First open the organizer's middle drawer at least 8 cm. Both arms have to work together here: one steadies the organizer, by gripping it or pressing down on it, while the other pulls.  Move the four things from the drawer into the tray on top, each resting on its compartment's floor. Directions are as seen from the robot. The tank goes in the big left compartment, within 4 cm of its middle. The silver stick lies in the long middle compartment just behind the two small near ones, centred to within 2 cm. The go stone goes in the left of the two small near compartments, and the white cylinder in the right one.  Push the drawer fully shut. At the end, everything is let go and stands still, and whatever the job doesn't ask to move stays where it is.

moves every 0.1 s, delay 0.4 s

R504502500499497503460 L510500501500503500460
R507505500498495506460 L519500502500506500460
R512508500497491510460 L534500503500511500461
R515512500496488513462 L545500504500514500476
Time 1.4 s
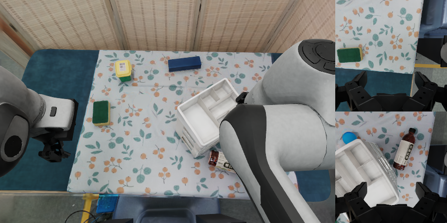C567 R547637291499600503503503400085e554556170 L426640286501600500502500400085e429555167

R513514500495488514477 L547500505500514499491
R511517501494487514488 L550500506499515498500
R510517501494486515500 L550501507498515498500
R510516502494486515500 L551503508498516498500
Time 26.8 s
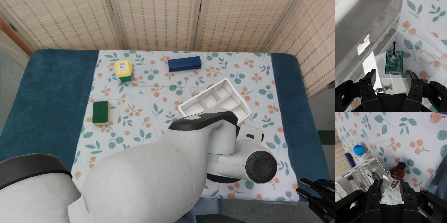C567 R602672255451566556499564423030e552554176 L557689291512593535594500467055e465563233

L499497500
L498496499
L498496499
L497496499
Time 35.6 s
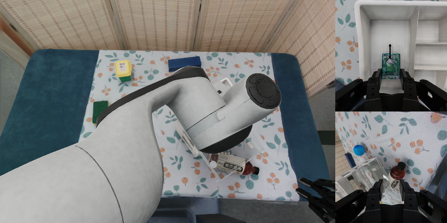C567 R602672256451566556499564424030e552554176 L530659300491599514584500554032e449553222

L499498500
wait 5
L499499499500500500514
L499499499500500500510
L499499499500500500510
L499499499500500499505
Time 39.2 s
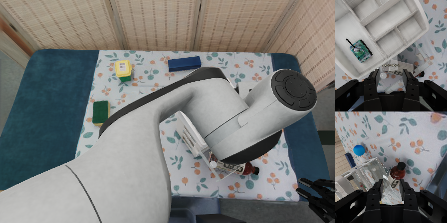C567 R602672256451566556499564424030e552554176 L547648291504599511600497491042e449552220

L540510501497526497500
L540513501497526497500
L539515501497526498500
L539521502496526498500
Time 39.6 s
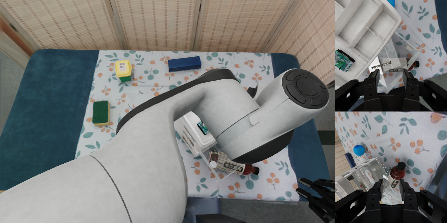C567 R602672256451566556499564424030e552554176 L555648289509599507593495464042e452554223

L539526502496526498500
L535537504496522498505
L531545506496519498505
L527547508497515498500
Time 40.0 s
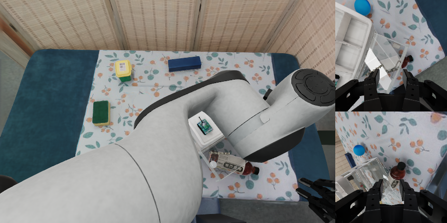C567 R602672256451566556499564424030e552554176 L563650287512599503579492439042e456557227

L520546509498510499491
L516541510499505499491
L512535510499503499492
L510529510
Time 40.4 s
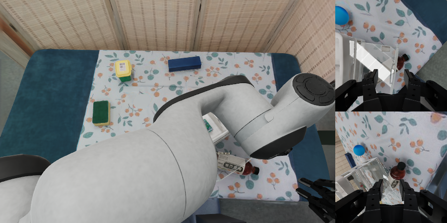C567 R602672256451566556499564424030e552554176 L570659286513599497562490423047e461561233

L508525510
L507520509
L507519508
L507518508
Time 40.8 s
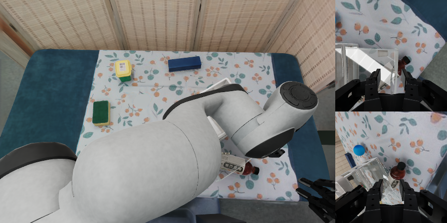C567 R602672256451566556499564424030e552554176 L572670286515599494557487419038e464565238

L506519508
L505520509
L505521509
L504519509
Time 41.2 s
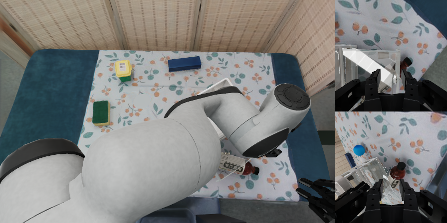C567 R602672256451566556499564424030e552554176 L572673287515599493557486419038e465567239

L504516509
L504513508503501502500
L504511508503501502500
L504511508503501501500
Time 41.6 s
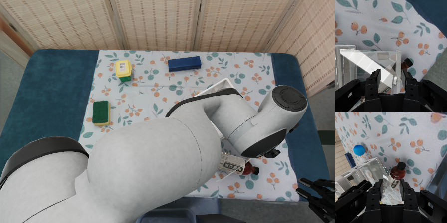C567 R602672256451566556499564424030e552554176 L573676287516599493557485419038e466568240

L504511508503501501500
L504510507
L504508505
L505504503
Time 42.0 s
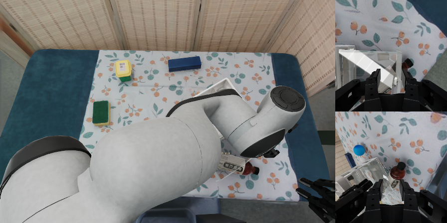C567 R602672256451566556499564424030e552554176 L573677287515599493557485419038e466569241

L505500502
L504498501
L501497501
hold
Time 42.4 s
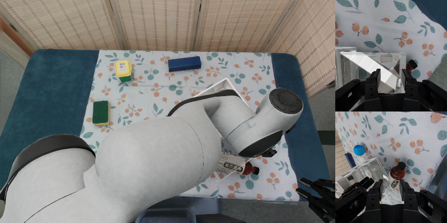C567 R602672256451566556499564424030e552554176 L573680289515599494556487418038e467570242

L498499500
L497500499
L498500499
L498500499
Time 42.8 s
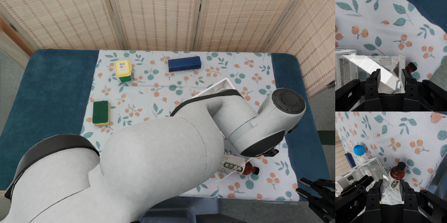C567 R602672256451566556499564424030e552554176 L574680289515599495556487418038e468571242

L498500499
L498500499
hold
hold
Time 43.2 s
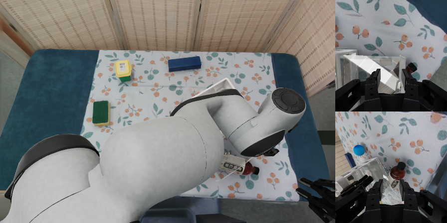C567 R602672256451566556499564424030e552554176 L574680290515599495556487418038e468571242

hold
L499504501500500501500
L500509503
L501513504500500502500
L502517505
L504517505
L506515505
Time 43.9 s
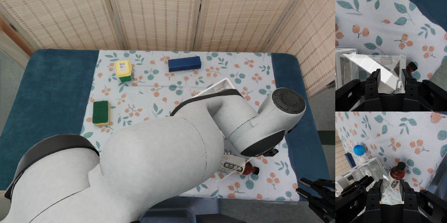C567 R602672256451566556499564424030e552554176 L574680290514599495556488418038e468571242

L507513506
L507511506
L507508505
L507508505
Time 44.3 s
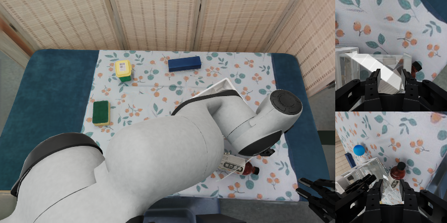C567 R602672256451566556499564424030e552554176 L572684290512599495557489418038e469572243

L508509505
L508507504
L508508504
L508509505
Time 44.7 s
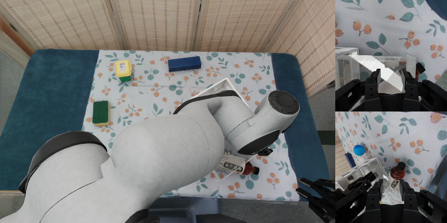C567 R602672256451566556499564424030e552554176 L572687291511599494557489419038e470574244

L508507505
L507506504
L507504503
L507502503
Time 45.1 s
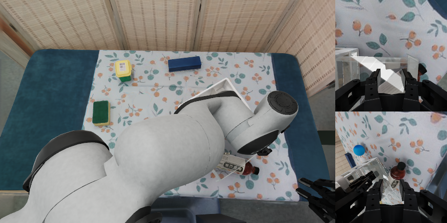C567 R602672256451566556499564424030e552554176 L572688292511599494557489419038e471575245

L507502503
L507502503
L506502502
L504502502
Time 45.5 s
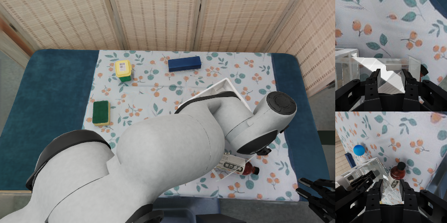C567 R602672256451566556499564424030e552554176 L573689292511599494557489419038e471576245

L502501501
hold
hold
hold
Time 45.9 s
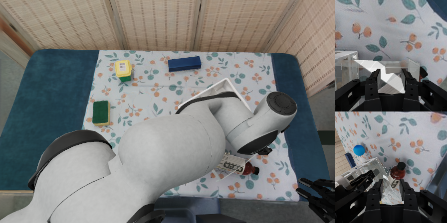C567 R602672256451566556499564424030e552554176 L574690293512599495557489419038e472576245

hold
L499500500500500500462
L499500500500500500462
L499500500500500500464
L499500499500500500475
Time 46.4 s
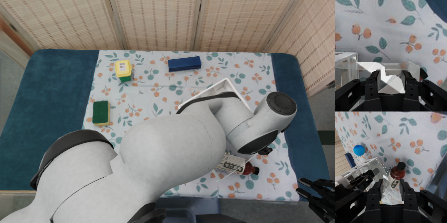C567 R602672256451566556499564424030e552554176 L574690293513599495557489419038e472576246

L499500499500500501474
L499500499500500501474
hold
hold
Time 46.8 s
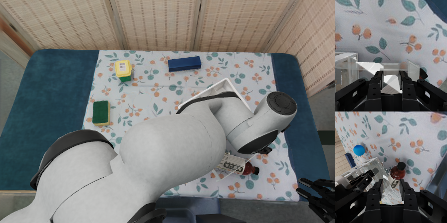C567 R602672256451566556499564424030e552554176 L575690293513599495557489419026e472576246

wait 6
L497494497
L495489495
L494480491
L494471488
L493459486501499500490
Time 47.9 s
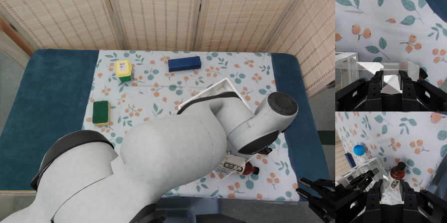C567 R602672256451566556499564424030e552554176 L575690293512599495557489418026e472576245

L492450485502499501490
L490437488504499503490
L489428492506500506490
L488421500508500508490
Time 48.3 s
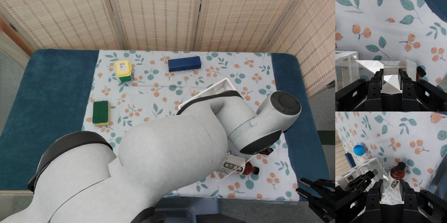C567 R602672256451566556499564424030e552554176 L574687292511599495556490418026e472575244

L488418507509500508490
L483427523510501509490
L477438536511501509490
L474461543509500507490
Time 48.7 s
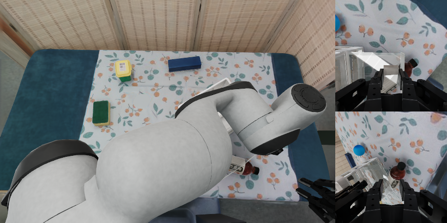C567 R602672256451566556499564424030e552554176 L573670290506600499556496417026e468569239

L474480543506501506490
L477493537503502504490
L485499523501503503490
L489503519501503502490
